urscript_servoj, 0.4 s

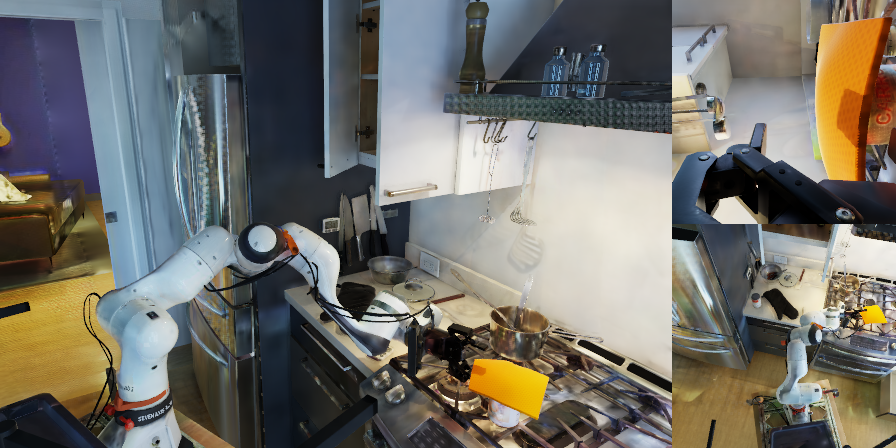R joints -5 60 -42 -84 -82 131 54, 539 -628 168, -13 -99 1, 7 -2 -100, 88. Camera -476 -932 842, 76 58 -30, 60 -80 0
servoj([-0.0900, 1.0429, -0.7360, -1.4637, -1.4298, 2.2829, 0.9453])
rq_move(1)

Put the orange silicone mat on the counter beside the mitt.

servoj([-0.0860, 1.0390, -0.7365, -1.4702, -1.4240, 2.2804, 0.9482])
rq_move(13)
